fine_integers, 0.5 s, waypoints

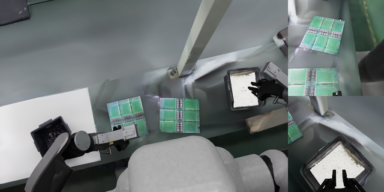R 245 -390 101, 44 37 -82, 64 -77 0, 13. L 178 95 56, -1 -57 -82, -100 2 0, 4. Camera 113 54 1093, 19 -5 -98, -24 -97 0
24473,-38986,10120,-26475,-9653,-8317,1262,17804,9457,5644,18561,-18866,5867,365

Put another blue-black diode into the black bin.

24518,-19303,9736,-21372,-14258,-8733,1271,19742,19497,10409,19984,-15704,8246,0
